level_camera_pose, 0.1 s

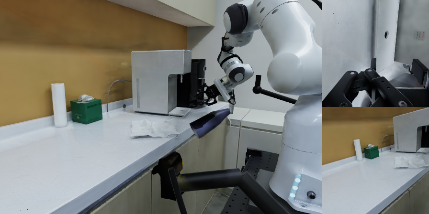R 230 231 1217, -78 57 24, -54 -82 18, 59. Camera 319, 0 22 98, 100 0 0
R557558554422557524446418518059

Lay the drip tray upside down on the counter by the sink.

R556564563419553524449415516037
